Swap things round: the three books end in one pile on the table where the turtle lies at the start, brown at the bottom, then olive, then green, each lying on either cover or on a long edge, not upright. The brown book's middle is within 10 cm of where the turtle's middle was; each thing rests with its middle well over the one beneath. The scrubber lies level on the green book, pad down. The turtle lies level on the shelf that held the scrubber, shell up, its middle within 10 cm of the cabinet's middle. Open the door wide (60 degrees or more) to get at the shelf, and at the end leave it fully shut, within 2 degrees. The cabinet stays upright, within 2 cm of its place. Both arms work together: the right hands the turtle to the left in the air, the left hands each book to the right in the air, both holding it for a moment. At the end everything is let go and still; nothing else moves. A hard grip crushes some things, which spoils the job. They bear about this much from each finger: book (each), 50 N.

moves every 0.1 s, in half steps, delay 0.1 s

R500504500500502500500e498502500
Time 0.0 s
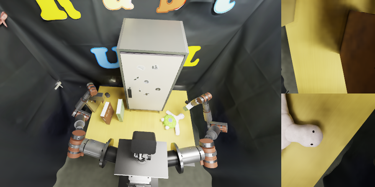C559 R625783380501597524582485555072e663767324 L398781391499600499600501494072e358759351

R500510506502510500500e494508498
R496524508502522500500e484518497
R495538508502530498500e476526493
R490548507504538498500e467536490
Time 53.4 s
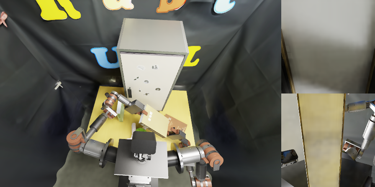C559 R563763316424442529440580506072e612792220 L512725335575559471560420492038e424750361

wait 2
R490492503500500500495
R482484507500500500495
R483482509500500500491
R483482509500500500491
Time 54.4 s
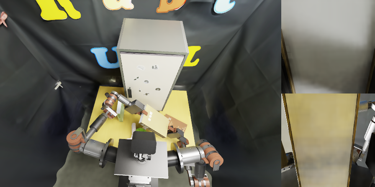C559 R557757319424442529441580505060e608792222 L512725335575559471560420492038e424750361

R481480509
R486486505
R494494502502500500495
R498500500502500500495
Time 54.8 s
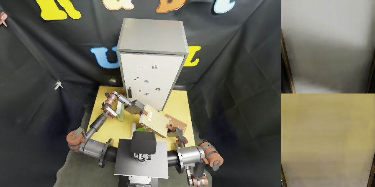C559 R554754320424442529441580506057e607793223 L512724335575559471560420492038e424750361

R500500500500500500491
R500500500500502500491
R500500500500502500491
R500500500500500500491
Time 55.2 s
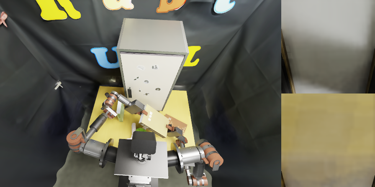C559 R554754321424442529441580507045e606793223 L512724335575559471560420492038e424750361

R500500500500500500491
R500500502500500500491
R500498500500500500491
R500500500500500500495
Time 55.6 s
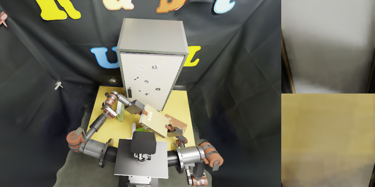C559 R554754321424442529441580507039e606793223 L513724335575559471560420492038e424751361

R500502500500500500495
R500500500500500500495
R500498500500500500506
hold
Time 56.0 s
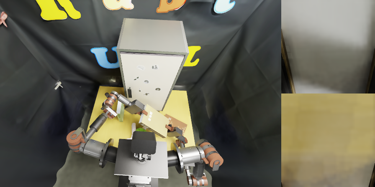C559 R554754321424442529441580507039e606793223 L513724335575559471560420492038e424751361

hold
L500500498500500500518
L500500500500500500518
L500500500500500500505
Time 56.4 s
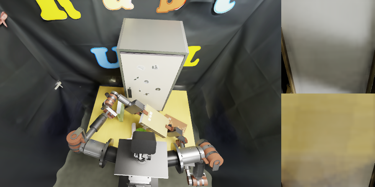C559 R554754321424442529441580507039e606793223 L513724335575559471560420492053e424751361

hold
hold
hold
L490494503500500500517
L480486507500500500517
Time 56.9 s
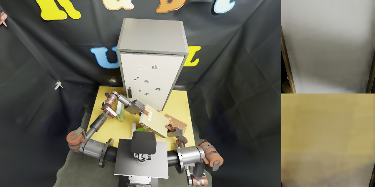C559 R554754321424442529441580507039e606793223 L512724335575559471560420492062e424750361

L479482509
L480482507e471480516
L479482509e469480518
L479484511
